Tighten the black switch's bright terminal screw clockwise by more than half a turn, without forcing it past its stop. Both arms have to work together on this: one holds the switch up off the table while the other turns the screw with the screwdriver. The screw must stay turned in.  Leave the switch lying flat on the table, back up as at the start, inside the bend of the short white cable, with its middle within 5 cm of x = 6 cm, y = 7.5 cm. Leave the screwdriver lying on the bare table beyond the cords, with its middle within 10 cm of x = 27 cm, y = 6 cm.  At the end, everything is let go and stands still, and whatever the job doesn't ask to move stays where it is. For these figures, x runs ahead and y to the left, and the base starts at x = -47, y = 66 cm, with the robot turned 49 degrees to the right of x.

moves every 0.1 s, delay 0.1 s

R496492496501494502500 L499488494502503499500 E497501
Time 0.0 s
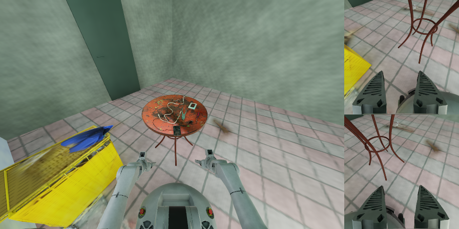C539 R571709347501586551600500499119e559605228 L452710344500586550600500500119e442604225 E500539

R491483492503488504500 L498476488504507499500
R488476485504481505500 L497471482504509498500
R486471482505476507500 L497470479504509498500
R487469480505475507500 L495469479505509498500
R490468480505476506500 L498469480505509498500
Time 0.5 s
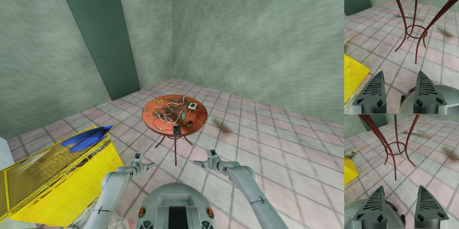C539 R563697343476581554595510528119e575603219 L451697338509582556599498487119e434599214 E500539

R488468481505475506500 L498469480505509499500
R487468481506475506500 L499469481505509498500
R488468482506475507500 L498469480504510498500
R487470480505475507500 L499469480504510498500
R489469482505476506500 L500469481505509498500
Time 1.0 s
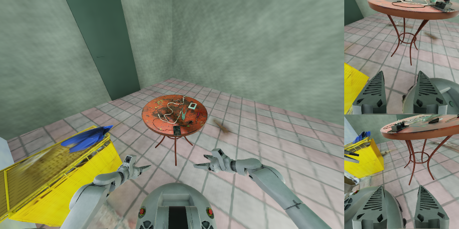C539 R554679333440569541568517571119e599596217 L449679329522576561595497470119e422587199 E500539

R487467484506476507500 L500469480505509498500
R487466487506476507500 L500469480504510498500
R487466487506476507500 L501469480504510498500
R486465488506476508500 L501469480505509498500
R486465488507476508500e519490536 L501469480505509497500
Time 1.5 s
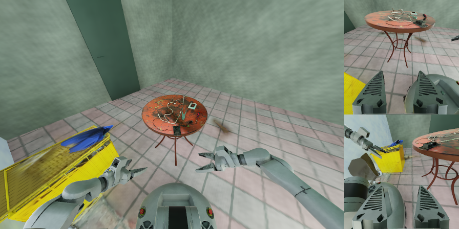C539 R546664324420558518533517593119e609592226 L447664321533570564590497457119e415575188 E500539

R487465490507476507500e518489539 L501469480505510497500
R492465490507476506500 L501469480505510498500
R489463492508476507500 L501469480504509498500
R489463493508476507500e531462556 L501469481504509498500
R498467500508480505500e527459555 L501469481505510497500
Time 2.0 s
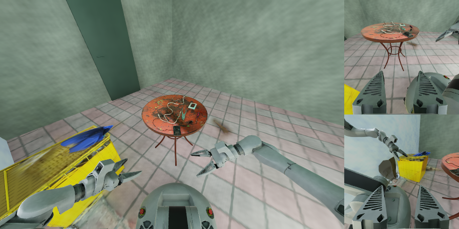C539 R534647311411542480483511598119e617584246 L446646312546562563581499441119e412561179 E500539

R501467508509483504500e519461553 L501468481505509497500
R501471513509487504500e511468544 L499476484503507498500
R500474516508491503500 L500483488502505499500
R501483516506496501500 L501491494501503499500
R501491509503499500500 L501497497
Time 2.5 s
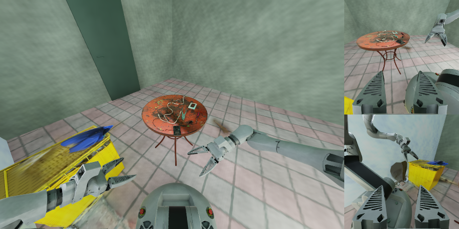C539 R533637310414539466464501593119e624572263 L446635306555557561574501433119e412555175 E500539

R501498502
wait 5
B503496504
B505492507
B508488510
B511484510
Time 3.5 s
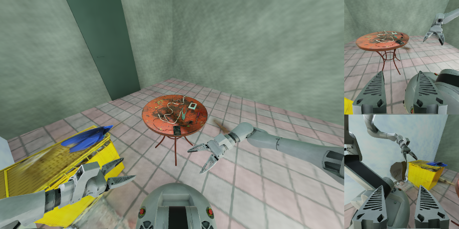C539 R533636312415539466463500593119e624571265 L446635305556557560573500432119e412554175 E500539

B513482511
B514481511
B514481511
B514481511
B514481511
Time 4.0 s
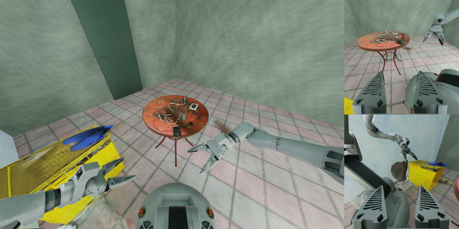C539 R533636312415539466463500593119e624571265 L446635305556557560573500432119e412554175 E500539

B514481511
B514481511
B514481511
B514481511
B514481511
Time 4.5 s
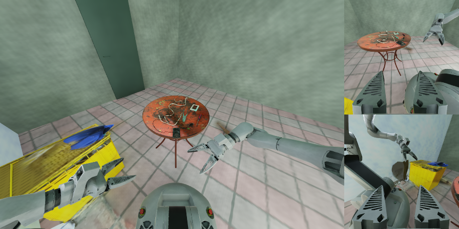C539 R533636312415539466463500593119e624571265 L446635305556557560573500432119e412554175 E500539

B514481511
B514481511
B514481511
B514481511
B514480510
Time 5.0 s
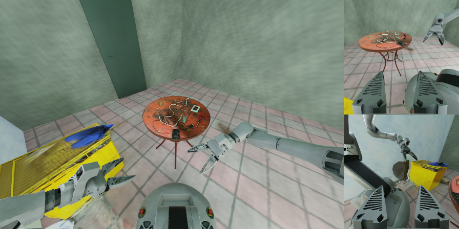C539 R533636312415539466463500593119e624571265 L446635305556557560573500432119e412554175 E500539

B514480510
B514480511
B514480511
B514481511
B514481511
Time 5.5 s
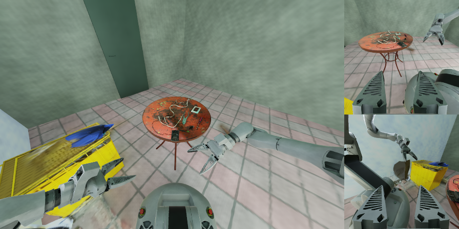C539 R533636312415539466463500593119e624571265 L446635305556557560573500432119e412554175 E500539

B514481511
B514481511
B514481511
B514480511
B514480511
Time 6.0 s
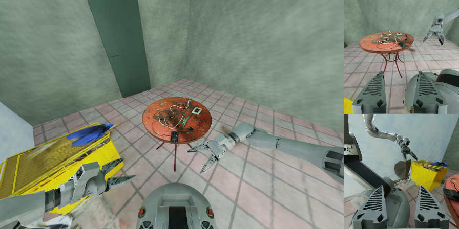C539 R533636312415539466463500593119e624571265 L446635305556557560573500432119e412554175 E500539

B514480511
B514480511
B514481510
B514481510
B514481511
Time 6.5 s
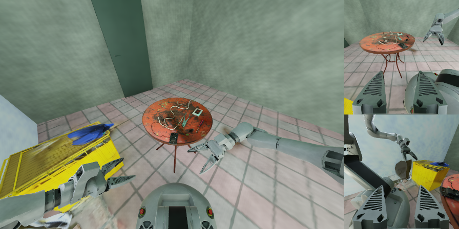C539 R533636312415539466463500593119e624571265 L446635305556557560573500432119e412554175 E500539

B514481511
B514480511
B514480511
B514480511
B514480511
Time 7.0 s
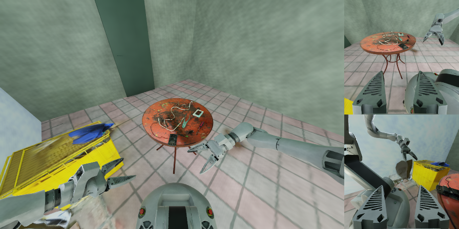C539 R533636312415539466463500593119e624571265 L446635305556557560573500432119e412554175 E500539

B514480511
B514481510
B514481510
B514481511
B514480511
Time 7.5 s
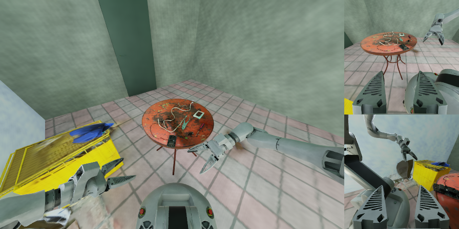C539 R533636312415539466463500593119e624571265 L446635305556557560573500432119e412554175 E500539

B514480511
B514480511
B514480511
B514480511
B513480511
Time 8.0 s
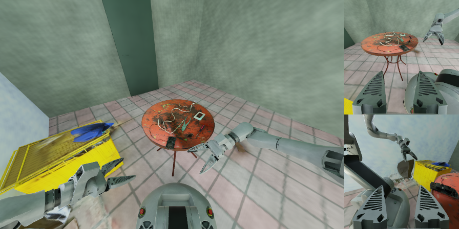C539 R533636312415539466463500593119e624571265 L446635305556557560573500432119e412554175 E500539

B513480511
B513480511
B514481510
B514481510
B514480511
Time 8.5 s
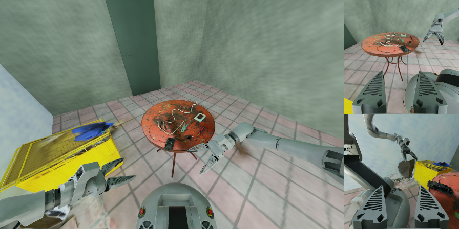C539 R533636312415539466463500593119e624571265 L446635305556557560573500432119e412554175 E500539

B514480511
B513480511
B513480511
B513480511
B514480511
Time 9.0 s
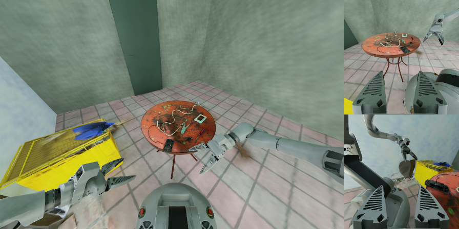C539 R533636312415539466463500593119e624571265 L446635305556557560573500432119e412554175 E500539

B514480511
B514480511
B514480510
B513480510
B513480511
